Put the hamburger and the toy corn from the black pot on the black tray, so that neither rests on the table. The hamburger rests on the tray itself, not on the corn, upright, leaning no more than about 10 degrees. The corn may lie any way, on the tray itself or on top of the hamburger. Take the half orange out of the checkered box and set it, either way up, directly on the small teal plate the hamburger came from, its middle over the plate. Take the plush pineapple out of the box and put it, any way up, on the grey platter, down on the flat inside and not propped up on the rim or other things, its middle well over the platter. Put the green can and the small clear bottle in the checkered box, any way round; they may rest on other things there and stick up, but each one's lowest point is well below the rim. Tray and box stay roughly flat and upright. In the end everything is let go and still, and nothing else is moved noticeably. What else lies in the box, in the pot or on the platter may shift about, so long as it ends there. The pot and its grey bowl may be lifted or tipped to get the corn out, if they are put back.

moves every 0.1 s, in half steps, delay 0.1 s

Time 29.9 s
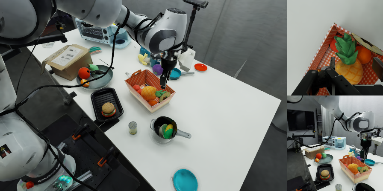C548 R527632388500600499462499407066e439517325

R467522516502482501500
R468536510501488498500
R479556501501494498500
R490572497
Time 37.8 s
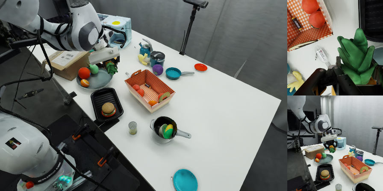C548 R454627415516597518405520476049e412506307

R423532532515534498490
R423540533515536500490
R422548537515536500490
R426550538512534501490
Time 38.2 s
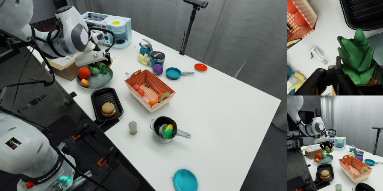C548 R443631419521596520403523495049e411506309

R425558540512534501490
R426562545514536504490
R431560548514534504490
R437570552514534504490
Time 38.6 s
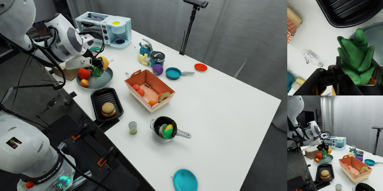C548 R433638422527594521404525513049e412508315

R445578552514534504490
R452582547512534503490
R467564539507524504490
R483560533503518503490
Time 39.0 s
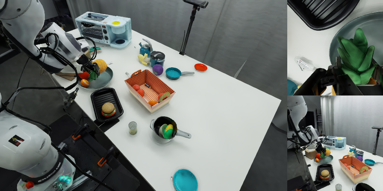C548 R425647426530593522408523531049e414511324

R497554528503512503490
R502550523504510501490
R501548521502508501490
R497542520
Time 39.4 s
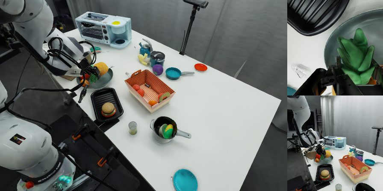C548 R425654428532592521410522537049e416514331

R493536519
R493532519501502502490
R493530517503502503490
R494530515503504503490
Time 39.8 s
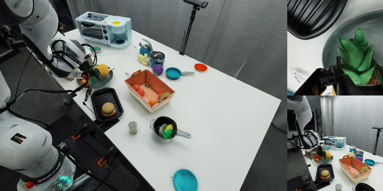C548 R425658429532592520411523539049e417516335

R492530514
R490524514
R490520514
R490514514
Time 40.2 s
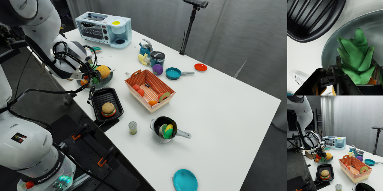C548 R425660429533592520412523541049e417517337

R490512514
R488510513
R489510511
R489510510
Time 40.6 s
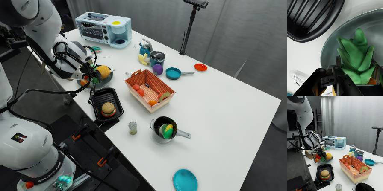C548 R425661430533592520412522541049e417518338

R494508507
R497506505
hold
hold
